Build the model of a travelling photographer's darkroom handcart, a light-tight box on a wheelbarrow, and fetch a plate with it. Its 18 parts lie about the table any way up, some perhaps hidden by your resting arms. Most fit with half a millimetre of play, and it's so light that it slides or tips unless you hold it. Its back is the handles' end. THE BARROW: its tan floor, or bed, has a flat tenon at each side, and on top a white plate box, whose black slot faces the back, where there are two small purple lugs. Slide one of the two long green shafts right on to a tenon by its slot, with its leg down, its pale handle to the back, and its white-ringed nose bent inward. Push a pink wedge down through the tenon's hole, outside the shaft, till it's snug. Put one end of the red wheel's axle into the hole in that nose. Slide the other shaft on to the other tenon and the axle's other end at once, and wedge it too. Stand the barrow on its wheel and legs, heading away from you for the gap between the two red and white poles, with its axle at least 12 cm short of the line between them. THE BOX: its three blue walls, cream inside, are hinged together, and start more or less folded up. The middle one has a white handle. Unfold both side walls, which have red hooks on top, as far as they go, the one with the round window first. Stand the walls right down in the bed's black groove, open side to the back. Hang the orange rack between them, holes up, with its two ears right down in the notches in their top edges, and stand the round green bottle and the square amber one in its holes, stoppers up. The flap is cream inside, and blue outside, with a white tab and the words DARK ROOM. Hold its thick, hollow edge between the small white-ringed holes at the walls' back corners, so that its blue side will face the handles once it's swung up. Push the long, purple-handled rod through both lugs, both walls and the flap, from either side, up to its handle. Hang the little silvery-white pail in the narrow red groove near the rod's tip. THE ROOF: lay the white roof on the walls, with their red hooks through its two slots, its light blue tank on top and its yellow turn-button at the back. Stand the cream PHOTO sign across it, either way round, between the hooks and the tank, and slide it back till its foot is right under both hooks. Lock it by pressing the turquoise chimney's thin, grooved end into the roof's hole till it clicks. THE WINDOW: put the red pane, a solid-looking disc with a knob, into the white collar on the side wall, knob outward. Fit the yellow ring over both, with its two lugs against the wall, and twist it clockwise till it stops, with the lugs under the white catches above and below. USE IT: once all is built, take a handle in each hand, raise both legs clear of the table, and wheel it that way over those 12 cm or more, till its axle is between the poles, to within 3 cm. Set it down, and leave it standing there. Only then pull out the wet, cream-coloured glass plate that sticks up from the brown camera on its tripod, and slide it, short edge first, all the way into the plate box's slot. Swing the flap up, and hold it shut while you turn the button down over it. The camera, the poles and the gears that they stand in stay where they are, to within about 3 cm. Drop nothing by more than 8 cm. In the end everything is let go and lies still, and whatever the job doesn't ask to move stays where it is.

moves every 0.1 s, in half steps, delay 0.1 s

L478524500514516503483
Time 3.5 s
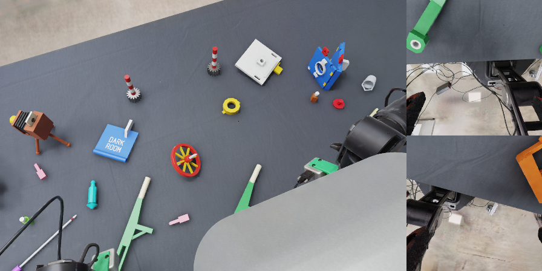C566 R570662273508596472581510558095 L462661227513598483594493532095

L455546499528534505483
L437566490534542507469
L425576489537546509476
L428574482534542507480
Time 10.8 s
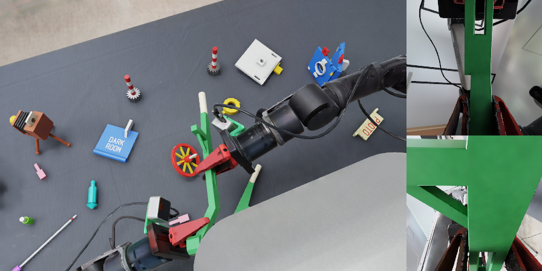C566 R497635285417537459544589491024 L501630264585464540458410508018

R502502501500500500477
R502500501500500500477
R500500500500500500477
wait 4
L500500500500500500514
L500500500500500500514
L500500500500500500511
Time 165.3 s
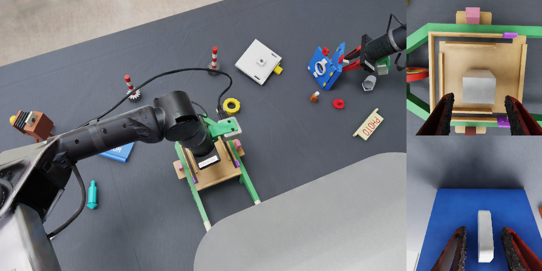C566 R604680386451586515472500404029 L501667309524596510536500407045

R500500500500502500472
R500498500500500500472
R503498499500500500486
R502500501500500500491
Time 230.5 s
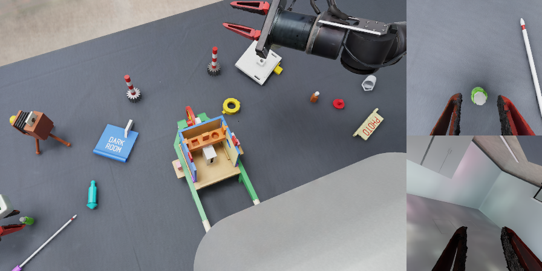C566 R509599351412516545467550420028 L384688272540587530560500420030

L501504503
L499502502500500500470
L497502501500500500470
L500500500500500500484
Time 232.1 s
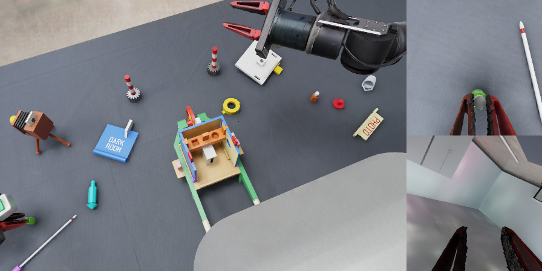C566 R509599351412516545467550420028 L386688272541586529559499419011

L534416516497502490490
L567414531495506485490
L588416544494508483490
L602416556497512486490
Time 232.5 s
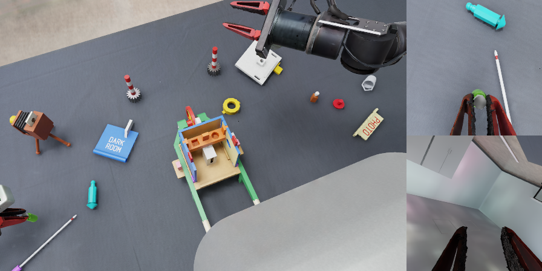C566 R509599351412516545467550420028 L395675274548584524558490419011

L606418562498514488490
L606420564500516494490
L605424566501514496490
L606428569504514501490
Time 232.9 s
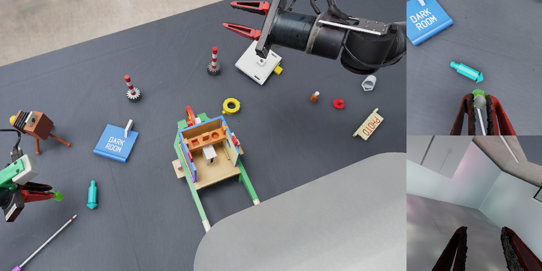C566 R509599351412516545467550420028 L415661285556581518552483416011

L608430569507516503490
L612436571510516506490
L613440572512514507490
L621444568512514507490
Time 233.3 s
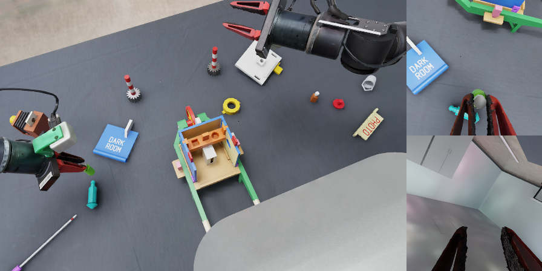C566 R509599351412516545467550420028 L436650297556582516546486412011

L623450565512512507490
L627458560514512508490
L631462555512512507490
L636470548510512506490
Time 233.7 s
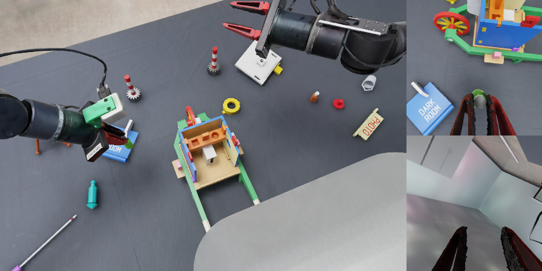C566 R509599351412516545467550420028 L455643308553583519542493410011

L638478543510512506490
L642494533507510505490
L642504527504508506490
L633522517500506506490
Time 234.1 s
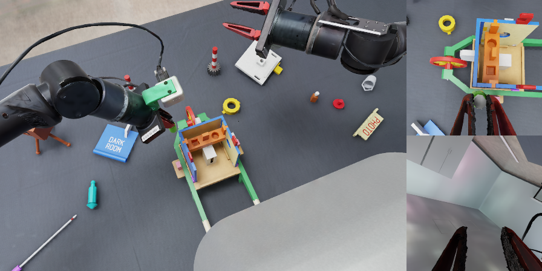C566 R509599351412516545467550420028 L483640317550584521539500408011

L625536512495502507490
L585546504495500507490
L552550499496502505490
L519538501
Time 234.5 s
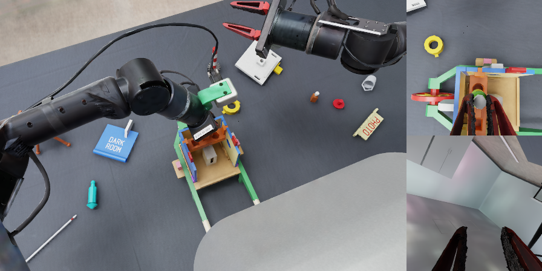C566 R509599351412516545467550420028 L503646319547586519538500407011

L503528503500500500490
L499512504
L497502503
L497498503
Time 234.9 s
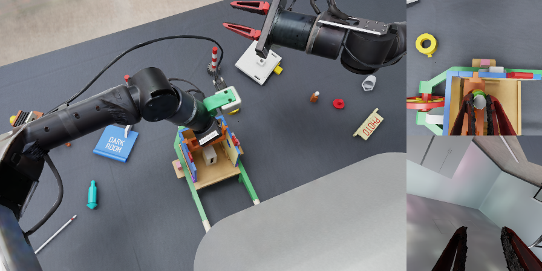C566 R509599351412516545467550420028 L506652319547587518537499407011

L496496505
L496496505
L496496505
L497498503
L497498503
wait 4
L498504499499500502490
L496506500
L497508501501502503490
L497508501
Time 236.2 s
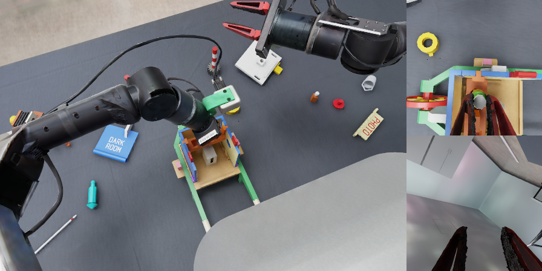C566 R509599351412516545467550420028 L505652319546587518538499407011

L500506500
L503508499
L503506499
L503504499
